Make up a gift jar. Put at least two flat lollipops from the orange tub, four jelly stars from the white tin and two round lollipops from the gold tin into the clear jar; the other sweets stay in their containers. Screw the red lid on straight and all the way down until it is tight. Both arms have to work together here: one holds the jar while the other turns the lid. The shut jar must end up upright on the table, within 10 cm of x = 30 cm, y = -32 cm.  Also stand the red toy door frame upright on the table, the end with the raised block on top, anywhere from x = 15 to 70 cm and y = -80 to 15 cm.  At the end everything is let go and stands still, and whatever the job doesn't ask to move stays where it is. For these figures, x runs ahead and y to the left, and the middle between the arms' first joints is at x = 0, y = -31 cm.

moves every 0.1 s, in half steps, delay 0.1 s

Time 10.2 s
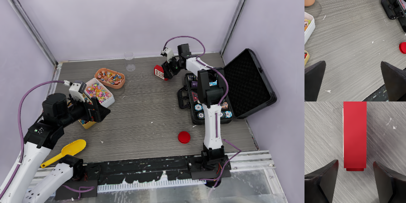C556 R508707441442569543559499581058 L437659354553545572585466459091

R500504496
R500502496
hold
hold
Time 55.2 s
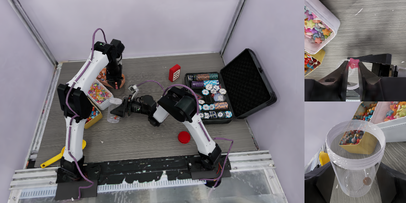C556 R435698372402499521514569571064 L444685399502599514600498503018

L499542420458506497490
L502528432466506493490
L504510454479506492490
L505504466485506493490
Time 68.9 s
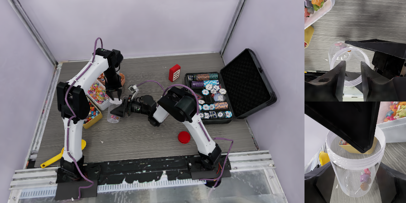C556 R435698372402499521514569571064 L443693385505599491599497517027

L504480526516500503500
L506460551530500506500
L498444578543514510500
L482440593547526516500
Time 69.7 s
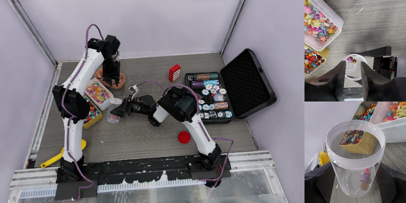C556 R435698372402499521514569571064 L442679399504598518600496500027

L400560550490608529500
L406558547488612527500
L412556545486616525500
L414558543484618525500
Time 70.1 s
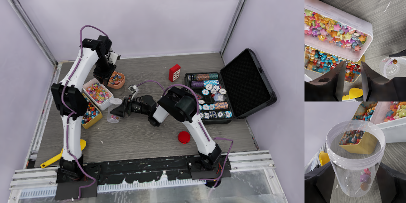C556 R435698372402499521514569571064 L427684404500599513591506459027

L414564543484618525500
L414566543484616523500
L417572539482616523500
L417572539482616525500
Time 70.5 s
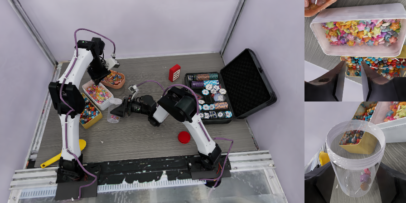C556 R435698372402499521514569571064 L413689409495599509554510417027

L427574536482608523500
L435574533482600521500
L452564528487582517500
L464556523489566513500
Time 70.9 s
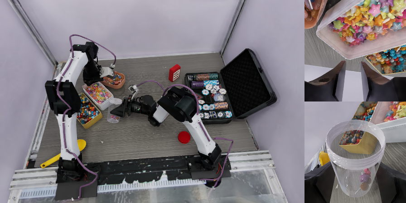C556 R435698372402499521514569571064 L403695412491599506515508401027

L479546516491544509500
L487536511493528507500
L494532503494518505500
L494534498492512505500
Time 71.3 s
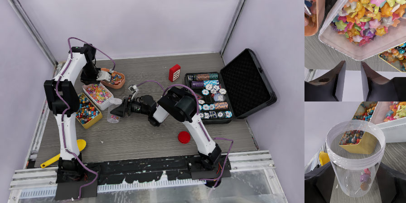C556 R435698372402499521514569571064 L399698415489599508491507401027

L494534496492508503500
L495532494492506503500
L495530494492504503500
L494524496494502503500
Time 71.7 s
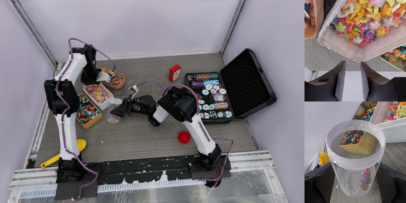C556 R435698372402499521514569571064 L398700415488599507487506401027

L496518498
L498510498
hold
hold
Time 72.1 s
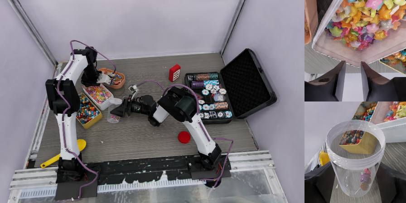C556 R435698372402499521514569571064 L398702414487599505486503401027

hold
L496524502494508500500
L492548501488516501500
L494562502486514501500
L496564500486510501500
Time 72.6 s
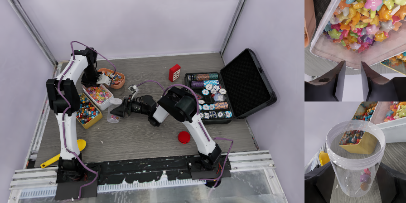C556 R435698372402499521514569571064 L397704415486599504484502401027

L502550498490506499500
L504536498494504500500
L504520498
L502510498
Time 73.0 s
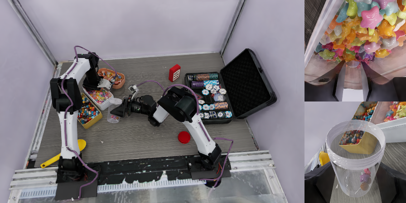C556 R435698372402499521514569571064 L396714414486599497481495402027

L502506498
L504506498
L504506498
L504506498
L502506498
L502506498
L502504498
L504504498
L502504498
L502504498
L502504498
L502504498
L502504498
L500504498
L500504498
L500504498
L502502498498500498474
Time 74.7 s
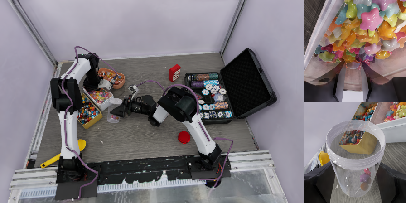C556 R435698372402499521514569571064 L396714414485599498480495402027

L502502500500500498474
L502502496498500498483
L500502496498500498483
L500502494496500498483
L500502494
L502502496
L502502496
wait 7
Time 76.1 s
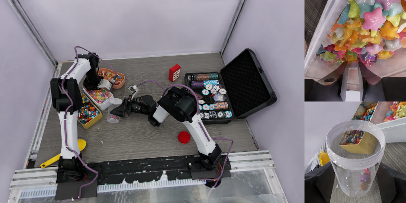C556 R435698372402499521514569571064 L396714415485599498479495402018

hold
hold
hold
L502446500512500501490
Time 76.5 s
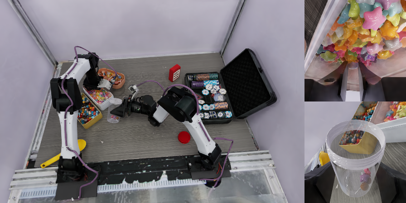C556 R435698372402499521514569571064 L396714415486599498479495402018

L500392504526500500490
L512372497530486498490
L522356496534474497490
L545360496537448495490
L565382489533426493490
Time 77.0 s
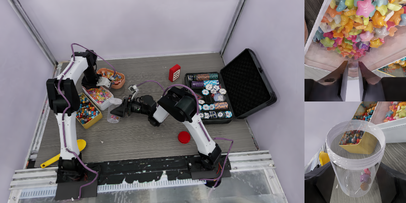C556 R435698372402499521514569571064 L398706412489599501485499401018

L585402487529410490490
L592412483527400488490
L588422479525394486490
L582434477523390486490
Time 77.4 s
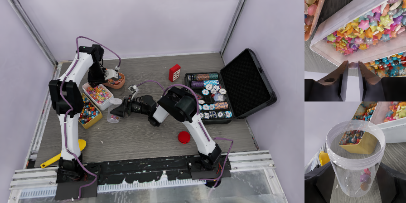C556 R435698372402499521514569571064 L409698409492600503515504401018

L582446475519388486490
L586450477519388486490
L590454479519390484490
L592452479519390484490
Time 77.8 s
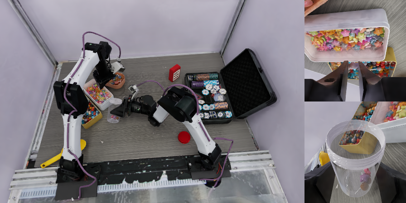C556 R435698372402499521514569571064 L423692403497600502564504423018

L590448483521392484490
L587442489525394484490
L575450492523408486490
L565454493521420488490
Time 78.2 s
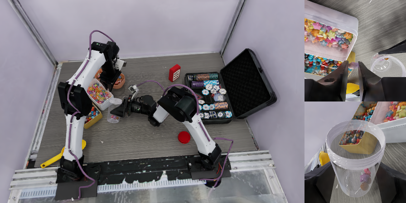C556 R435698372402499521514569571064 L435690398501600501592500460018

L551464486515432491490
L542472475508442495490
L527488462498458498490
L518494455494472500490
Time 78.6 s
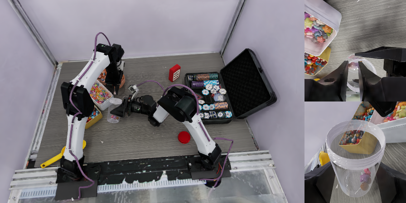C556 R435698372402499521514569571064 L441691394502600498599497487018

L509492459494482500490
R502496502 L505486466498490498490
R503490510504504504490 L503476482506494498490
R501486508504504504490 L502470496512496501490
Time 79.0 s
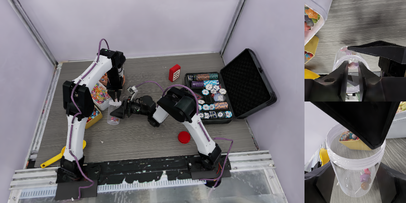C556 R435700370402501518514570570064 L443697385503598483600497499018

R502488506504504504490 L503462510520498500490
R502492504 L503460516522498500490
R502494502 L503460518524498500490
R500496500 L503460518524498502490
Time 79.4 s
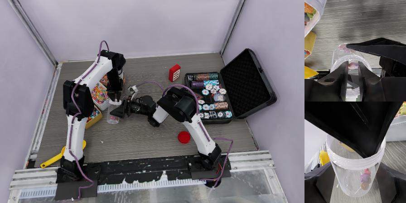C556 R435699371402500520514570570064 L443698383504598480600496499018

L503464518524498502490
R502504498 L503472516520500502490
R502506498 L499484514514500501490
R502508498 L497498510
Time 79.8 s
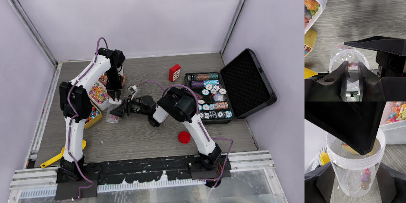C556 R435698371402497520513569571064 L444692384505599488600495500018

R502508498 L496508506
R502508498 L496508502
R500506498 L498508500
R500506498 L498506500
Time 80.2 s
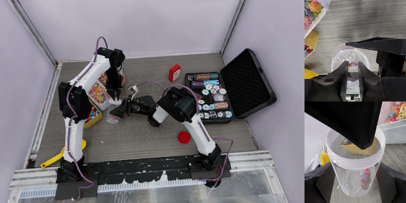C556 R435698371402498520513569571064 L443692385504599491600496500018

R500504500 L500504500
R500504500 L498504500
L500504498
L500504500
L500504498
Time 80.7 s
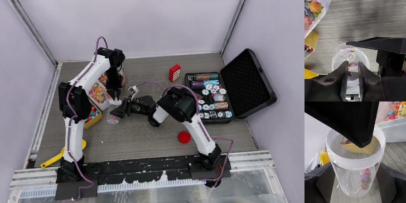C556 R435699371402499520514569571064 L443692385504600491600496500018

L500504498
L500504498
L500504498
hold
L500504498498500500514
L502504500498500500509
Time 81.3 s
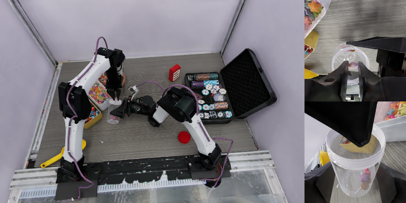C556 R435699371402499520514570570064 L443692385504600491600496500018

L500504500498500500508
hold
hold
hold
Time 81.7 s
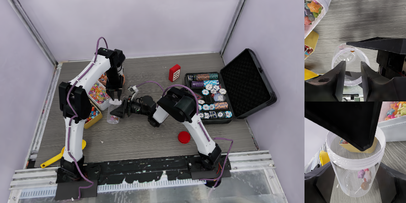C556 R435699371402499520514570570064 L443693385504599490600496500027

hold
L504482524512500501500
L506464547524500500500
L494436578548502498500
L474414598564502497500
